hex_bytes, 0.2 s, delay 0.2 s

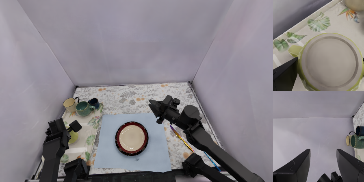R 65 468 320, -79 0 61, 0 100 1, 32. L -452 674 251, -50 73 47, 68 0 73, 69. Camera 797, -1 75 66, 100 2 0

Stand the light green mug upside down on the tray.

800800800800800800A0A7D380482F800800800AAC
